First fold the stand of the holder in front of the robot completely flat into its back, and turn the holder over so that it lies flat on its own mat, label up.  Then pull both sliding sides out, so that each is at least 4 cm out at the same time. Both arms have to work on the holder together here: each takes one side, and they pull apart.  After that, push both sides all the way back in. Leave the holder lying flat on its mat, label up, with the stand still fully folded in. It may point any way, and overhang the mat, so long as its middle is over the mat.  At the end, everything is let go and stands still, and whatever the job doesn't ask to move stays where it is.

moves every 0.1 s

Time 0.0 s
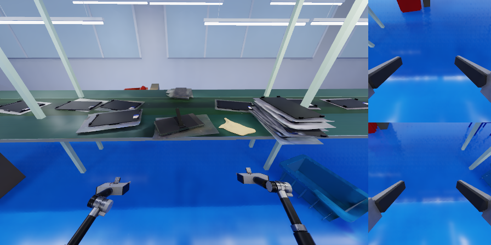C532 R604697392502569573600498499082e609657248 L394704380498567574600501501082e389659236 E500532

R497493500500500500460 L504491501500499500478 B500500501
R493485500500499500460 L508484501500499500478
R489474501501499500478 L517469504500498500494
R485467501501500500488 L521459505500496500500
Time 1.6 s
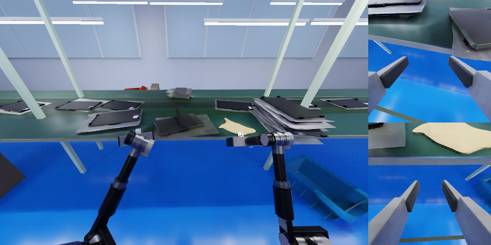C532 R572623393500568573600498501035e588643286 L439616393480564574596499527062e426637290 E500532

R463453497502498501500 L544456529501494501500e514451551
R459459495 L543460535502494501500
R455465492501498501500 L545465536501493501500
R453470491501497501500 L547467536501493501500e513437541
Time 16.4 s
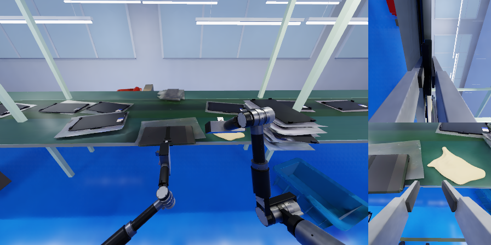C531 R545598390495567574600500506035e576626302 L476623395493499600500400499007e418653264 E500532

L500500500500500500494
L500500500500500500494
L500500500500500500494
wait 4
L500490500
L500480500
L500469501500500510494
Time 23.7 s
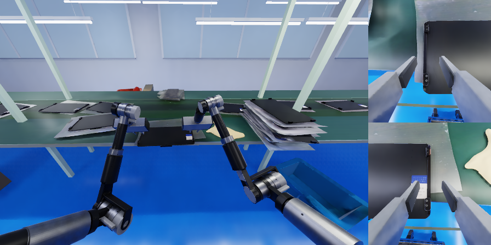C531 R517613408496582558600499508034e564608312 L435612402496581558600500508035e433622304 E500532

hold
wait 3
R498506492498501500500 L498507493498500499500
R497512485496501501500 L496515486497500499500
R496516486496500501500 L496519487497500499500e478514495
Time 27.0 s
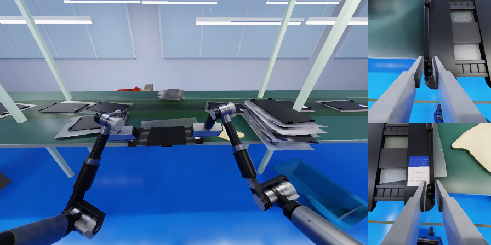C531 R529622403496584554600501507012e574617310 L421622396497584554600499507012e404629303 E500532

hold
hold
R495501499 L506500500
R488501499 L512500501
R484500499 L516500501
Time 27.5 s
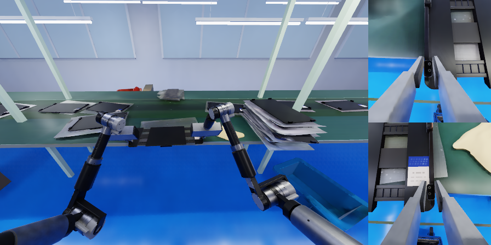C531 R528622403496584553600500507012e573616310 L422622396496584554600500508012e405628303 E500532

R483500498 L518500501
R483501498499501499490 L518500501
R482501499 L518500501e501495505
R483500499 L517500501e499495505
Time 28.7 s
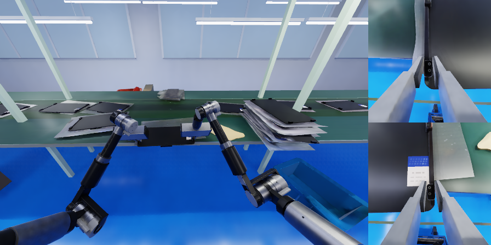C531 R516622403498585553600498507012e566611311 L434622396496584554600500508013e407626306 E500532

hold
hold
R501500499500500501524 L500499500500500500525
R502500500500500501524 L498499500500500500524
R502492500500500500509 L498491500500500500509
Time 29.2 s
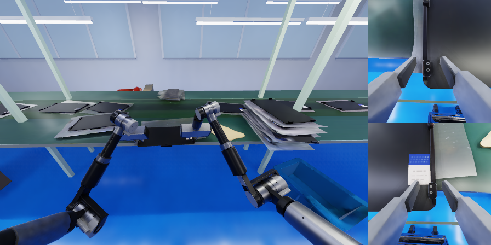C531 R515622402497585552600499507035e566612311 L435622396496584554600500507037e407625306 E500532

R500484499 L499484500
R500476495503500500500 L500475495502500500500
R500470490505500501500 L500470490505500500500e494492507
R501469485507500501500 L500469486507500500500e491496504
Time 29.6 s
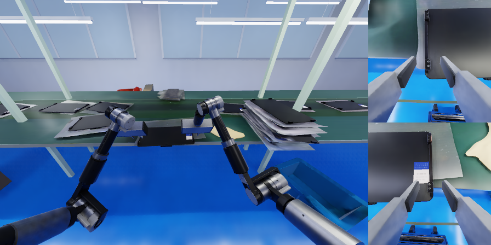C531 R516611399496582557600500507035e566610311 L435612393497582557600500507036e406623309 E500532

R502469482509500501500 L500469483509500500500
R501477487507500501500 L500477486507500500500
R500485491505500501500 L500485491504500500500
R500493495 L500492496
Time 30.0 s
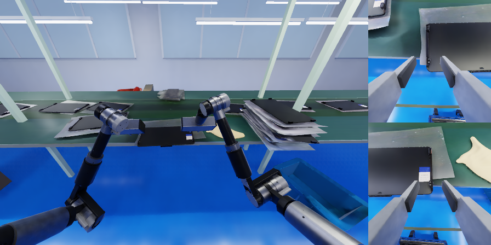C531 R516602394495576564600500507035e567612311 L435603388496577564600499506036e405622309 E500532

R500498499 L500498499
hold
hold
hold
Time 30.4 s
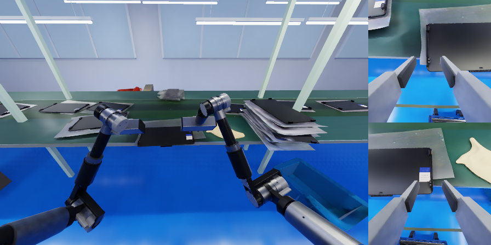C531 R516602394495576565600501507035e567612311 L435603388496577564600499506036e405622309 E500532

hold
hold
hold
hold
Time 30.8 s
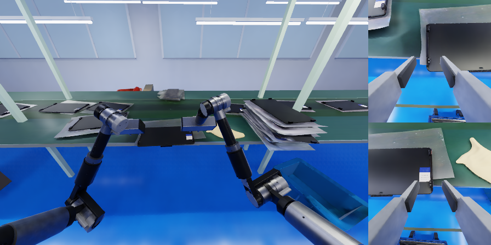C531 R516602394495576565600501507035e567612311 L435603388496577564600499507036e405622309 E500532

hold
hold
hold
hold
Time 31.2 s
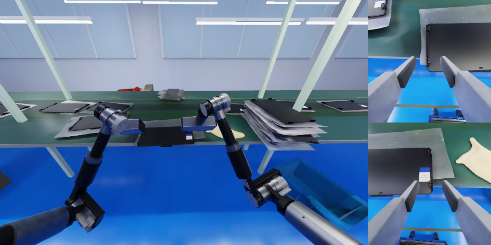C531 R516602394495576565600501507035e567612311 L435603388496577564600499507036e405622309 E500532

done
